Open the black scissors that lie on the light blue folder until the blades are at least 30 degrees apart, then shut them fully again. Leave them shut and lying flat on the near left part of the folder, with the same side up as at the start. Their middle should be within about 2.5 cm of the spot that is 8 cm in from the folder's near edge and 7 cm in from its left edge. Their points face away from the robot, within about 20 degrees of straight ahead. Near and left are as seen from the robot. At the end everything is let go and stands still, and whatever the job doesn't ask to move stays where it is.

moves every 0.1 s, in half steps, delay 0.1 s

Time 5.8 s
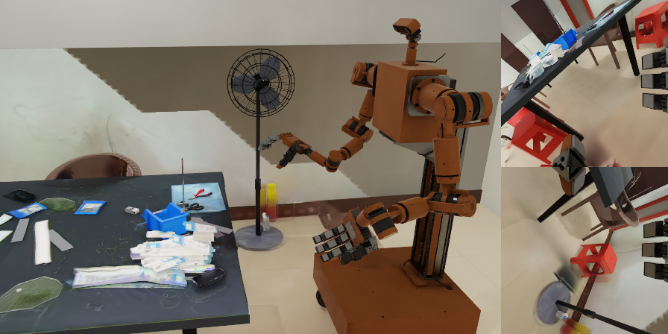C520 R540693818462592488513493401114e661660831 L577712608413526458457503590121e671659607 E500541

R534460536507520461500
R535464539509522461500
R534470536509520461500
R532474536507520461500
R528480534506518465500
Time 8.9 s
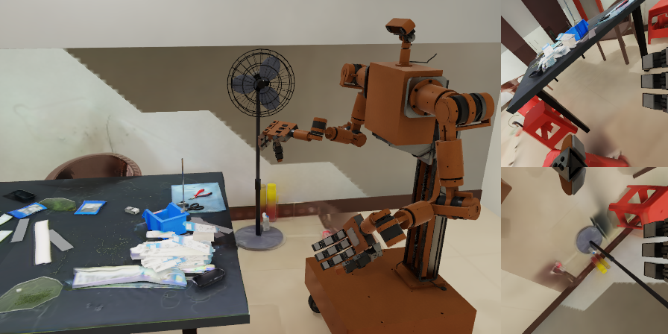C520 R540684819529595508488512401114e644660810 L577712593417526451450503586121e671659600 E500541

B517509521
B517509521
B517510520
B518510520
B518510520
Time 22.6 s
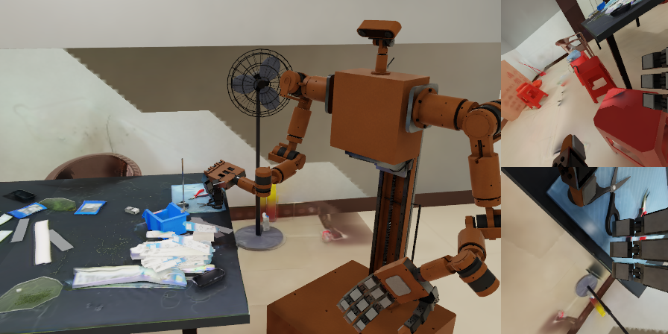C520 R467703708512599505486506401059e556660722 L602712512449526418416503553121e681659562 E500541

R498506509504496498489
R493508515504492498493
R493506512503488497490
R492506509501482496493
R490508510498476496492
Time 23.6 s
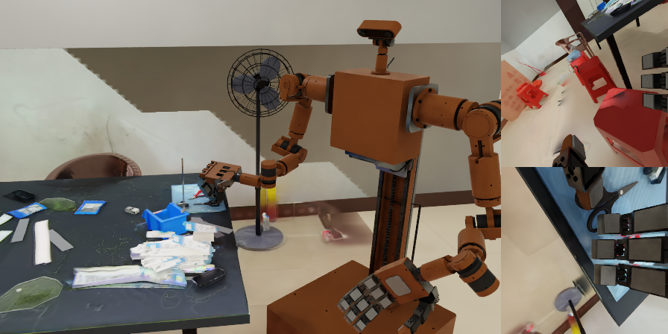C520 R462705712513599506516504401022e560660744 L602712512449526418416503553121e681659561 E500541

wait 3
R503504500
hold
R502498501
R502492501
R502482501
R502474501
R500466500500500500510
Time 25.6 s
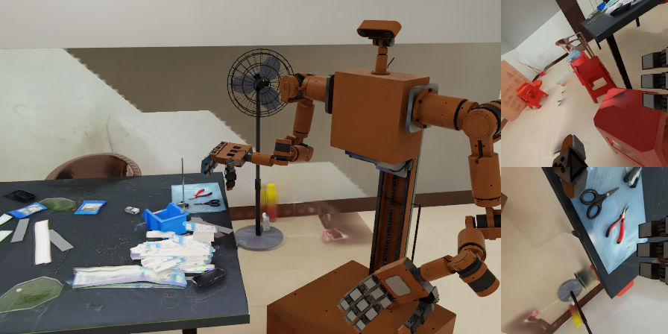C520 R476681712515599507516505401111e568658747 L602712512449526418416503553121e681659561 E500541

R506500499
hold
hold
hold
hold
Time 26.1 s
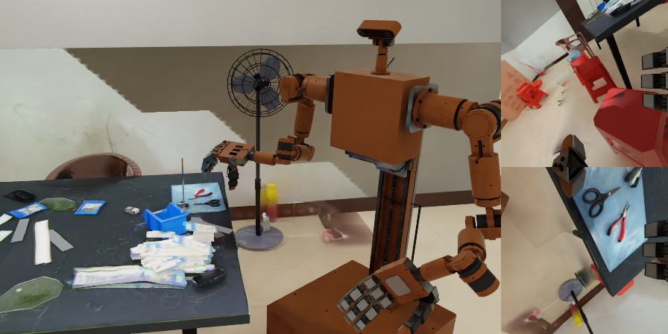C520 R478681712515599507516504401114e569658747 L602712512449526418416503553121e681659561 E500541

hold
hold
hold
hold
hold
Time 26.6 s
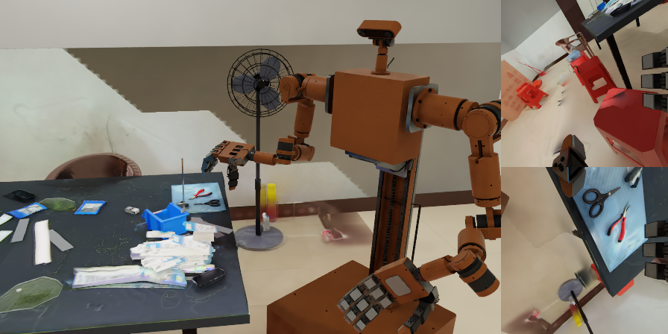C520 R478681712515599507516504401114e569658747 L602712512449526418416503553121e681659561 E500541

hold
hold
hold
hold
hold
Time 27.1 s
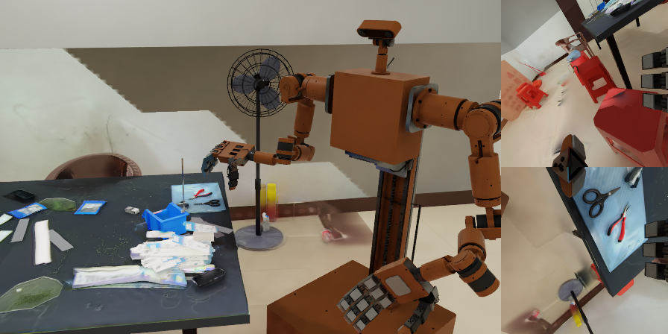C520 R478681712515599507516504401114e569658747 L602712512449526418416503553121e681659561 E500541

done
